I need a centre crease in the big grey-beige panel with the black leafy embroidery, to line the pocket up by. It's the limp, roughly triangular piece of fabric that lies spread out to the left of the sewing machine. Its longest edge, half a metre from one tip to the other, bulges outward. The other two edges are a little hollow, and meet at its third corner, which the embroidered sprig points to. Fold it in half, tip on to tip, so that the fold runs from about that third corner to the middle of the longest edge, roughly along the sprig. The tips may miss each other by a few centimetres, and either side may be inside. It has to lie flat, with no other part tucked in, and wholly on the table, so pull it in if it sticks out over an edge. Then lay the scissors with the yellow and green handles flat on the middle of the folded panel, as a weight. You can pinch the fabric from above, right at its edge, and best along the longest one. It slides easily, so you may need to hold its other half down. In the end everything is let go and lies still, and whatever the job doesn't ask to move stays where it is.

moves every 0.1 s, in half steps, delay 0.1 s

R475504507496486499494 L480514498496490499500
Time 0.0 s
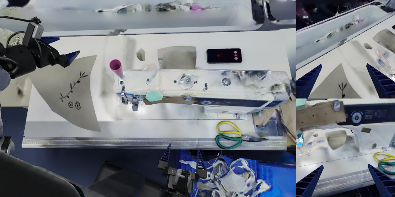C576 R522689248520527594598501479104e495625131 L415660343549558566581498442104e365648243

R447510512490474497494 L461528499492480501495
R432510518490468497489 L452538496488478502491
R428510519490466497492 L454536495487478500492
R458504513495478498500 L469522496494486500500
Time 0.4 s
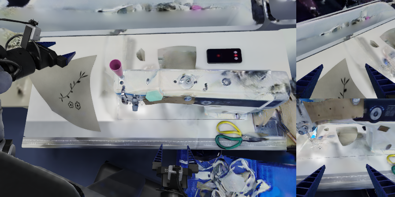C576 R511691250503533594600498497093e503624131 L408665343540562568588495453097e366649240

R456504514495478498492 L469524496494486500494
R438510516490468497492 L457532498489478500495
R455504512493478498495 L471524497492486501500
R455504512493478498492 L471524496494486500494
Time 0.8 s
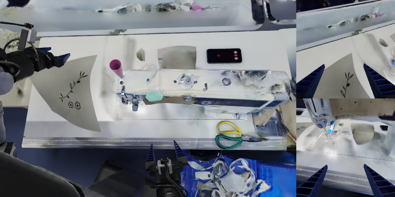C576 R501693253487538592599496516084e516625134 L401670342531566569593493464090e367650238

R437510514490470497492 L456534496490478501494
R456502514495478498500 L469526496492486501500
R456504514494478500492 L471522497493486498494
R439512513490470497493 L459530498491480499495
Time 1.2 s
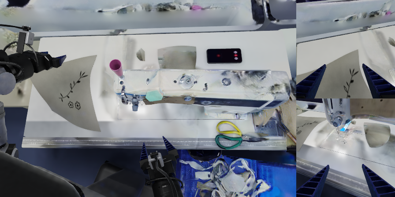C576 R491695255473544586595496532075e527628140 L394675342523569568597492475084e368650237

R458504513495478498500 L471524496492486501500
R455504512495478498492 L471524496492486501494
R439512513490470497492 L459532498492478501494
R456504514495478498495 L471524497494484500500
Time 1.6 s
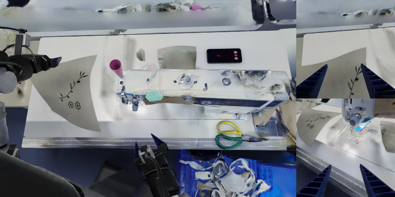C576 R481697257458549577587498549065e538631151 L387681341514574566599492488077e369651237

R459504515494476496492 L473522497493486498494
R441514514488468496492 L459528498491480499495e494496506
R460506514495478498500 L471522497492486501500e491496505
R462508513499486498490 L476520498494488502494
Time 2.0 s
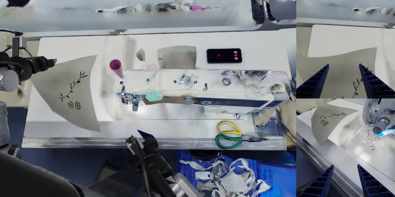C576 R470698261446554565577500564056e546634168 L380686341506577563600491501070e369651237

R444514516497486497491 L468526499492484501494
R443508520497488499495 L470526498491486499500
R445510519500492500489 L470522498494486500494
R442516521499494498489 L467522497494484500495
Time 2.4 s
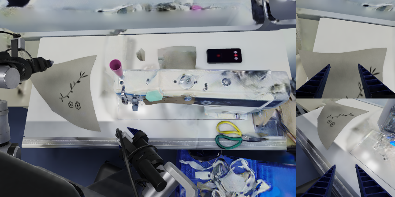C576 R458701265441555559571500571042e542640178 L373691340499581559599492513063e370651239

R435514521500496500494 L470524498492484501500
R437514525500496500489 L468526499492482501494
R436518523499496498489 L468526499493482498494
R440514523499496498494 L467524497493484498500
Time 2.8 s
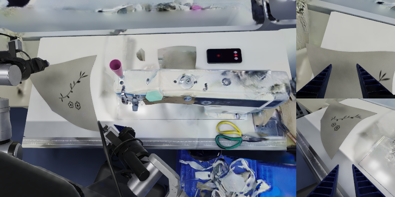C576 R446703269440555557569500572030e534647184 L367696340492583555597494523057e370651241

R438516522500494500489 L467524497492484501494
R437516527500494500489 L468524499492484501495
R439516526500496500494 L468524499492484501500
R443516525499496498491 L467522497492484501494
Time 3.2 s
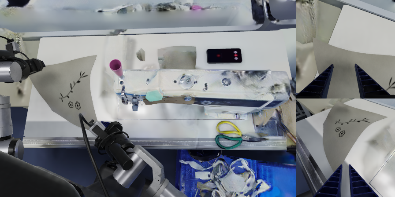C576 R433706274438555555566500575017e524652192 L360701339486586549594495535051e371651243

R450516520499496498492 L472520499494486500494
R457512517 L477518500496488499500
R464510513500496500500 L481514500496490499500
R476506509 L485508501498492501500
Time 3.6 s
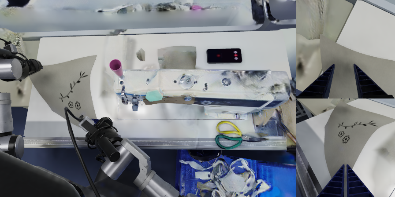C576 R423708278437556554565500576007e515654197 L354706338482588543590497544045e371650246

R482506509501498497493 L485506501498492501495
R481506507501498497493 L485510499498492501495
R483504506e495496523 L487508500498494501500
R487504507e500496523 L490506501497496499500
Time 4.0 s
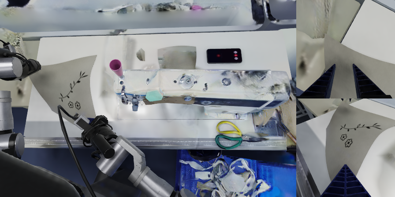C576 R419709280436556553564500577000e511654200 L352707338479589540588499548041e371650248

R487502505 L490506501497494499500
R487504505 L489506500498494501500
R489504504 L490506501
R491502503 L492504501498496501500
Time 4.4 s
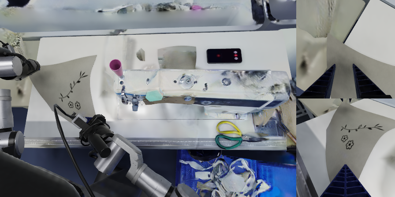C576 R416710281436556553563499577000e510654204 L350709338478590538586500551041e371649249

R494500502e503496514 L496502501
Re507496513
hold
hold
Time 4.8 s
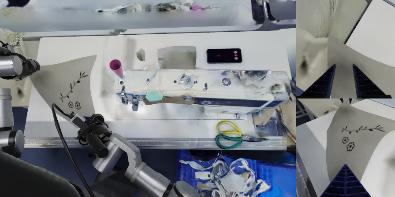C576 R415709281436556553563500577000e510654205 L349709338477590537585500552041e371649250

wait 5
R497516503
R494530506
R493530505
R493524505
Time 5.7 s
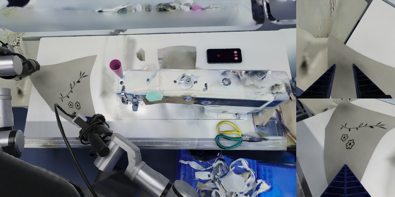C576 R415714282436556553564500577000e509654206 L349709338477590537585500553041e371649250

R494518502e499496515
R498512501e503496514
R516508498
R535506498
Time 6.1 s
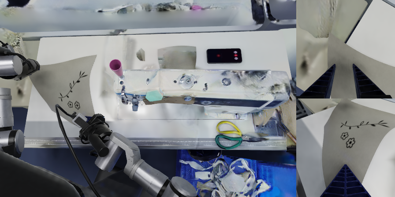C576 R414716283436555553563500577000e509653208 L349709338477590537585500553041e371649250

R529506498
R525506498
R528504496
R531504497
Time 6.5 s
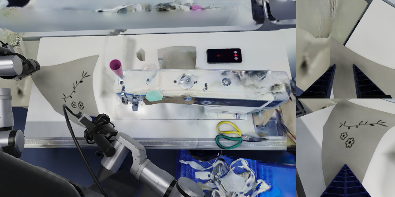C576 R419716283435555553563500577000e513652208 L349709338477590537585500553041e371649250

R518506498
R514506497
R516504497
R518504498
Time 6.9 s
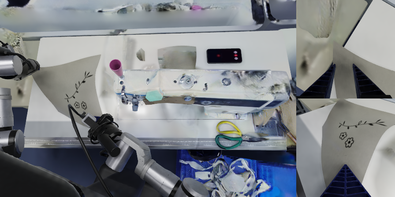C576 R423716283436555553563500577000e516652208 L349709338477590537585500553041e371649250

R518506498
R518506498
R516506497e515492507
R509504497e511494507
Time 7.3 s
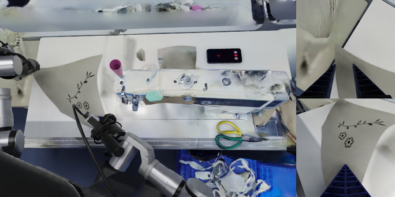C576 R426716283435555553563500577000e519651208 L349709338477590537585500553041e371649250

R506504498
R503504497
R501504497
R501504497
R502504499
R502504499
R501504497
hold
L498504477500496500500
L497508461500492500500
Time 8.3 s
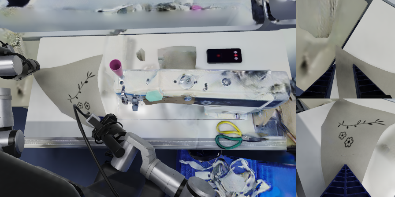C576 R427717282436555553563499577000e520650208 L349709338477590537585500553041e372649249

L497512455500492500500
L498506475
L498512484
L499516485
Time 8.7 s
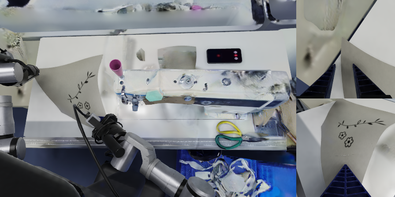C576 R427717282436555553563499577000e520650208 L348711332475590537583500556041e372651244

L498520484497498499500
L498516488
L499514490
L499510492500498500500
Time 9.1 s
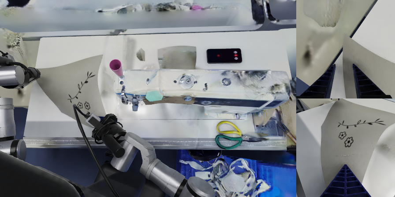C576 R427717282436555553563499577000e520650208 L348714330475590536582500557041e372651242

L501512496
L501514497e487496494
L501516497e485496495
L498510494
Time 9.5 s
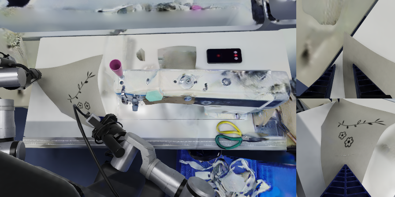C576 R427717282436555553563499577000e520650208 L348716329475590536581499558041e372651242

L501506496500500500460
L501504497500500500460
L501504496500500500475
L501504496500500500492
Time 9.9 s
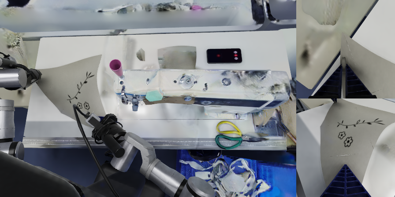C576 R426717282436555553563499577000e520650208 L348716329475590536582500558009e371651241

L501502496498500501492
L501502496498500501493
hold
hold
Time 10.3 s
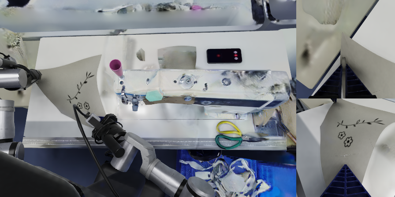C576 R426717282436555553563499577000e520650208 L348716329474590536582500558009e371651241

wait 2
L501472497512500498493
L501444496522502496493
L502434493533502497493
L504434494537504497493
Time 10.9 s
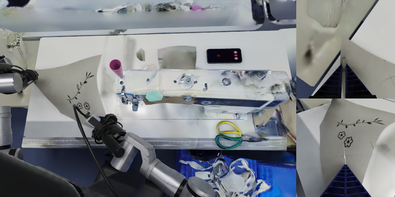C576 R426717282436555553563499577000e520650208 L348709328476586546582492557009e370652233

L506440487537506497493e484488406
L508442487537508497493e479478404
L510444481536512500493
L514444480536512500493
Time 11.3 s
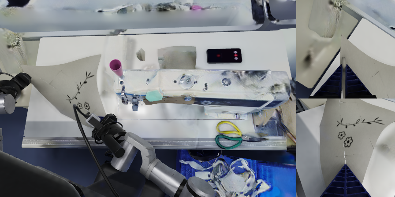C576 R426717282436555553563499577000e520650208 L350697326481570569584476548009e369650215

L515446478534512501493
L518448479534514501493e480454420
Re505496509 L524450477533516503493e471444425
Re505496509 L526452472532518506493
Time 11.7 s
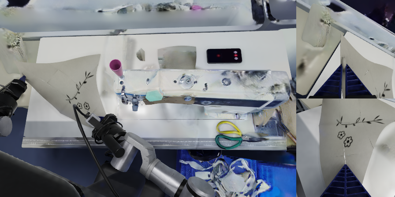C576 R426717282436555553564499577000e520650209 L355684322490547588589464529009e368641196

L532452470532518506493
L532456470531518508493
L537458468529520511493
L539460465528520513493
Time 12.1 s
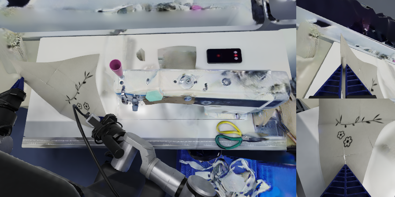C576 R426717282436555553563499577000e520650209 L362673316501524597593465508009e365632186

L542466464526520514493
L547468464527520516493
L548472462525522517493
L548474462523522517493
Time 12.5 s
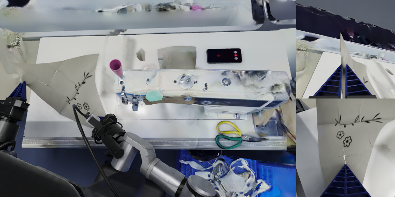C576 R426717282436555553563499577000e520650209 L371667309512507599596474490009e362626182

L550480461522522520493
L552482460522524520493
L550488461519526519493
L548492462519526519493
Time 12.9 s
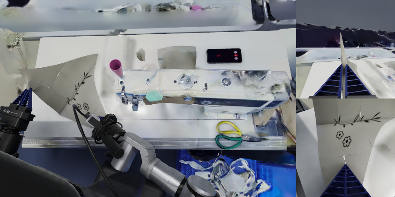C576 R426717282436555553563499577000e520650209 L382662301529493595595491470009e359622182

L549496464517528517493
L547500466513530519493
L546500469513532519493
L544502469510532518493
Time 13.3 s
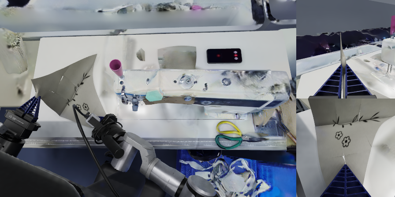C576 R426717282436555553563499577000e521650209 L392661293550488586587508450009e354620185

R519480487500498500514 L542506475508530516493
R537460474500498500506 L538506476506528517493
R529456479 L528504484505522513493
R527456480499506504500 L521502488503516509493
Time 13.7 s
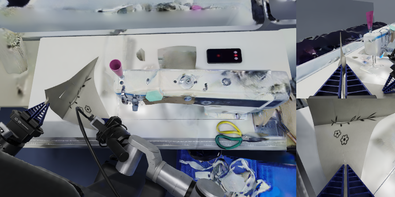C576 R433713278437558552563499578004e528648205 L401663287569493572572521433009e347618191

R543460478499512503500 L519502489503514508493
R551464476498514501500 L519502489503514509493
R550468478498516501505 L522502490503516509493
R557474480497518499505 L524504489503516509493
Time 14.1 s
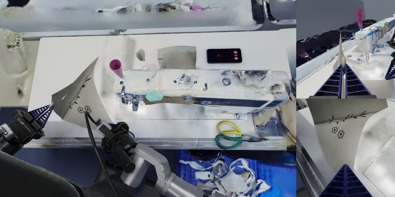C576 R443709273442560556569500572003e534647197 L404665284575496566564525428009e344616193

R558478479496518499500 L523506488501514510493
R557476482497518499500 L521508488502514512493
R560478483497518499500 L521508488502514512493e481486524
R557478482497518499500 L521508488501514510493
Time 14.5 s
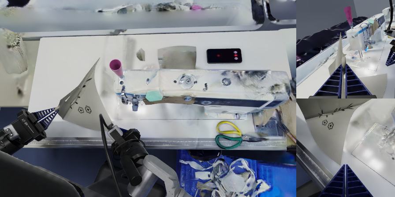C576 R457707267452564560578500562004e538644186 L408667282582502558554531422009e341614197

R561480487497520499505e508486446 L523508488501514510493
R560482489498522501505 L523510488503514514493
R556484495497520499500 L522508490502512512493
R558484496497524499500 L523512488503512514493
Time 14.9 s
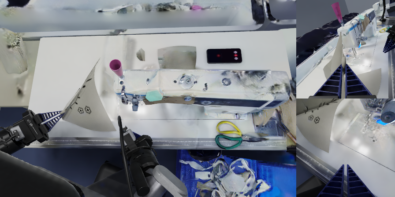C576 R470706263463568564587500550008e541641175 L412669279586510550544535417009e338611200

R564482501498532501500 L528518484502514516493
R540488500499522503500 L519510489501510510493
R542488504501522502500 L520510491502510512493
R560488506498532501500 L527520486502512518493
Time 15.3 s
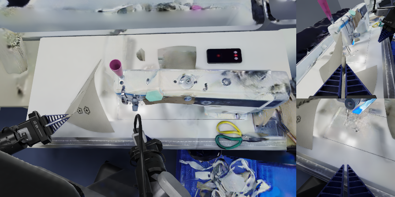C576 R482706261476570567594500533008e540639168 L417673276588519543534539414009e336609203

R543488506500522500500 L522512490502508512493
R541486509501522502500e481502477 L522514490504508511493
R558488507499532503500 L525522487504512518493
R543490508501524502500 L520512491502508512493
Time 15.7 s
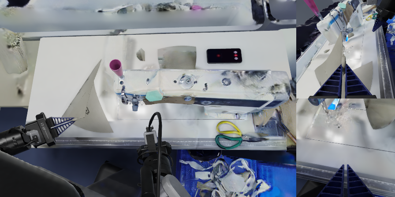C576 R494706260490573568599500514008e537639163 L421678273588529538523544413009e335608206

R543490508500522500506 L520514491502508512493
R560490506498530501506 L523526488502510518493
R543488508503522501500 L519516493500508513493
R545490507504520501500 L517512494500506511493
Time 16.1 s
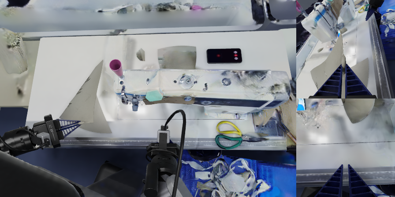C576 R505706259504575566600499496014e534640160 L424683271586538533513546412009e333607211

R559492505504526501500 L518520491501506515493
R561492504504526501500 L520518491501508515493
R559494500503524501500 L519520493501508515493
R568496499504526501500 L519522493501508515493
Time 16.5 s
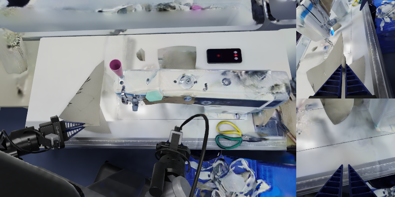C576 R516706258515575565598499479014e532639157 L427687269583548530505547412009e331606218

R564496501504526501500e482502485 L518520491500506513493
R563496499504526501505e479506488 L517522494498506513493
R568496499504528501505 L517524494499506515493
R565496498504526499500 L516520497499506515493
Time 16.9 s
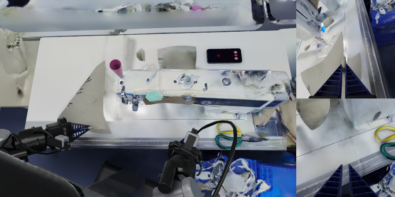C576 R530707256528574561592499460017e530639155 L430693268577557526496546411009e331607228

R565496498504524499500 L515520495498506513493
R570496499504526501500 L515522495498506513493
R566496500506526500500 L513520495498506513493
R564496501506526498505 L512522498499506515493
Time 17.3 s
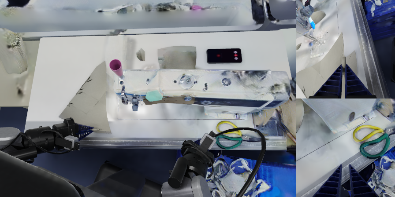C576 R544708254539574555582498443018e529640155 L432699266571566523489543410009e332609240

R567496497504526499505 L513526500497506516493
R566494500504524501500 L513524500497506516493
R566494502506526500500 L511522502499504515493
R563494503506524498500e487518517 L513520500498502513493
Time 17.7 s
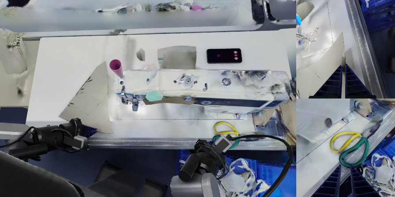C576 R558709251549573547570498429022e528641156 L433705266563576519481539410009e336613250

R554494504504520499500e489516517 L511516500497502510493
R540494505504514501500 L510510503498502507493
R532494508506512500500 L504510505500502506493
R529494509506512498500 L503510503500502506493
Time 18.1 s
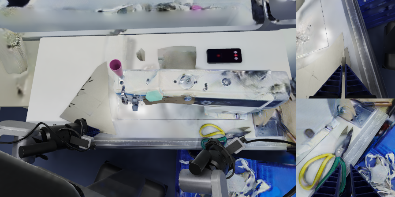C576 R569710249556573539559498419022e527644159 L434709265557581517477535409009e340617254

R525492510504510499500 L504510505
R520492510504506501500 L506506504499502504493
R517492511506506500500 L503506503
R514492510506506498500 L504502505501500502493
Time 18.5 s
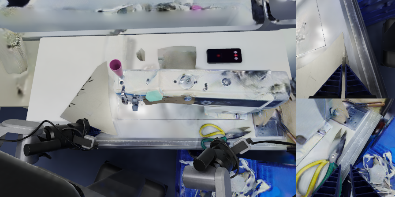C576 R573710248558573536555498416022e527644161 L435711265554583516475533409009e341619256

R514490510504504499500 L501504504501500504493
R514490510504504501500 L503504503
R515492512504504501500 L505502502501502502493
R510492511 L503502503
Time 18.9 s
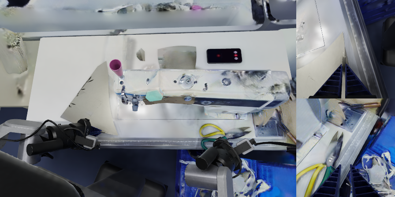C576 R575710248560573534552498414022e527645162 L435712265552584516475533409009e342620256

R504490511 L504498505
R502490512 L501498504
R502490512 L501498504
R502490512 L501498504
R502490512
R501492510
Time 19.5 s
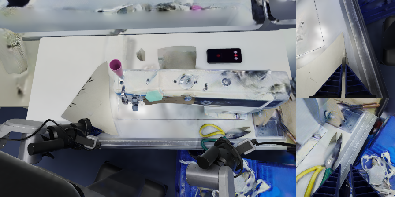C576 R576710248560572534551498414022e527645162 L435712265552584516474533409009e343620257

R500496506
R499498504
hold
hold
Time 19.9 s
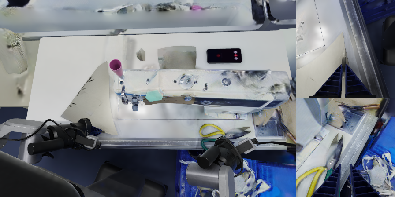C576 R576709249560572535551499414022e527645162 L435712266552584516474533409009e343620257

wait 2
R478504499500490500500 L500500500500500500528
R457508498500478500500 L500500500500500500528
R444516490498472501500 L487484507500500500521
R439516490498470501500 L475468513
